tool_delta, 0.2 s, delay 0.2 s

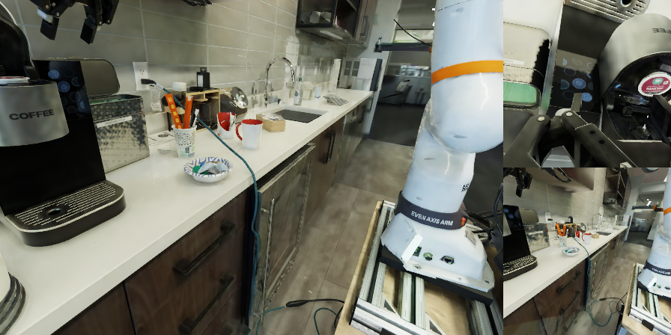R -321 -21 484, -51 86 10, -22 -2 -97, 70. Camera 351, 2 41 91, 100 -5 0

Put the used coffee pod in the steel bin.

R482583528500506496499
